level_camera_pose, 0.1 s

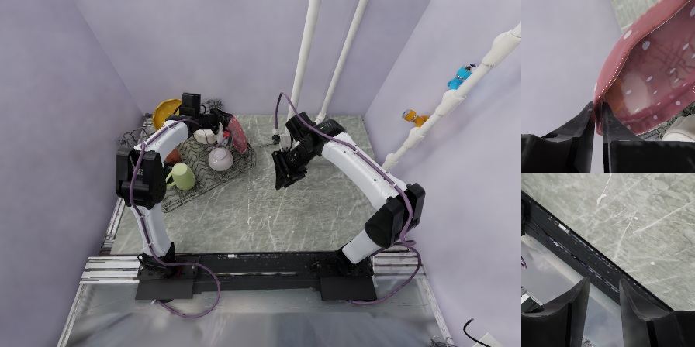R 80 644 350, -49 87 -1, 78 45 44, 29. L -112 652 656, 79 43 43, -30 89 -35, 8. Camera 855, 2 86 52, 100 -2 0
R520661337451587499578545544029 L472663414579543543470589465008

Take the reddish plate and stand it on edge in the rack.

L472664413579544542470588463000
